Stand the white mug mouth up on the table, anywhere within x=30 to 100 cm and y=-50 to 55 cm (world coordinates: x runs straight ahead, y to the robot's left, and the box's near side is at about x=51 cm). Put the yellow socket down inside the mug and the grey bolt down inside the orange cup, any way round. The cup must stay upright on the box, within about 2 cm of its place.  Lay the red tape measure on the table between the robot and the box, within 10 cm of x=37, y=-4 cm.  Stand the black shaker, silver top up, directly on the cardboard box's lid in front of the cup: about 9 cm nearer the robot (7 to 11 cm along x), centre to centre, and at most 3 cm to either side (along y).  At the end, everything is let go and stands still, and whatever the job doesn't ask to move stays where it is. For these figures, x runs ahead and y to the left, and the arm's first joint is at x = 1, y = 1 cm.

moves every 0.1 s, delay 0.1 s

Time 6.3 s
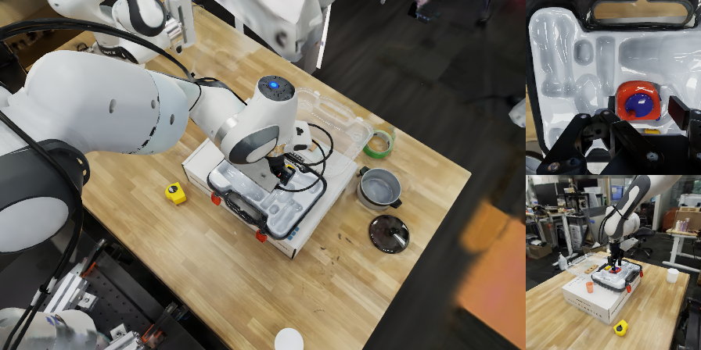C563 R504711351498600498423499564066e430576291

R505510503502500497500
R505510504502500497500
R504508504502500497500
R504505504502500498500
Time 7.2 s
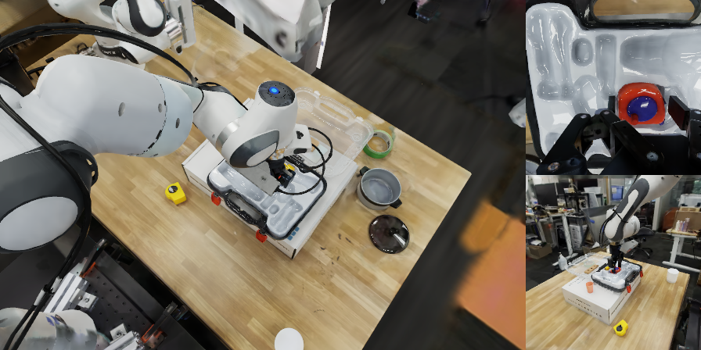C563 R504714351498600499423499564066e431578292

R502502502
hold
hold
hold
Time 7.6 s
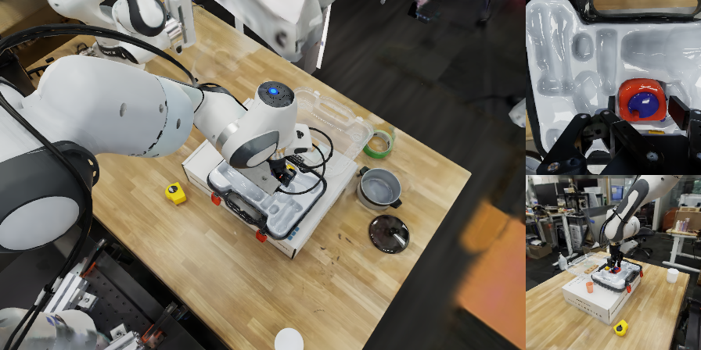C563 R505714352499600500423499564066e431578292

R499501499
R499501499
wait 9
R499501499500500500460
R499501499500500500460
R498501499499500500460
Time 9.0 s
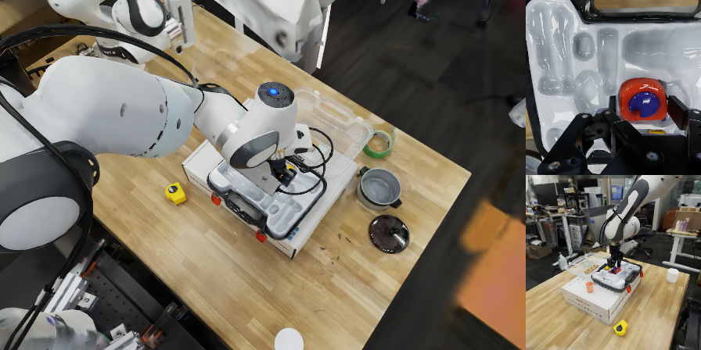C563 R506714352500600501423499564059e431578292

R497504497499500500460
R497504497499500500460
R497504497499500500460
R497503497
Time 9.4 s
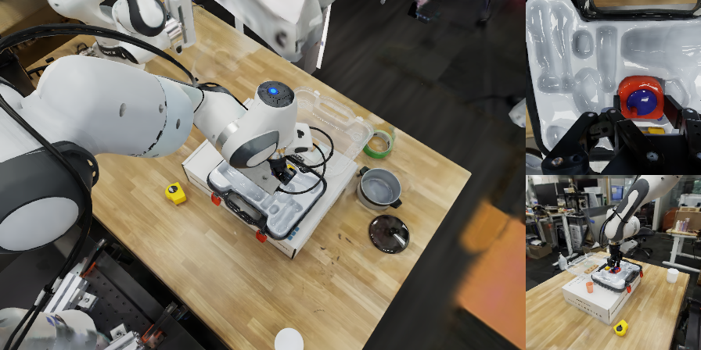C563 R506713353500600501423499564055e431578292

R497503497
R497503497
R497503497
R497491497
R497479497
R495468496
R493457494
R482457486
R471461477
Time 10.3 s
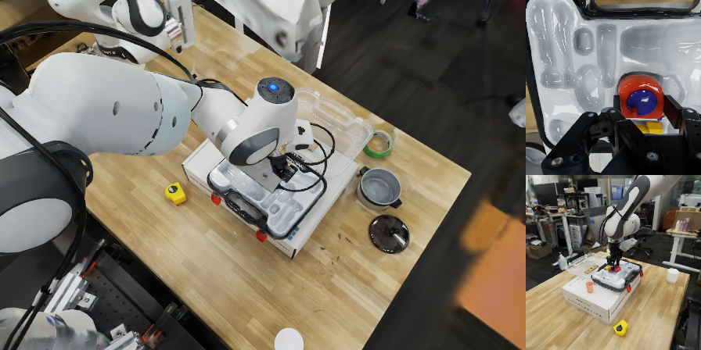C563 R506709353501600502423499564055e430576290

R460470469497500501490
R453477464497500501490
R451481462
R462483470
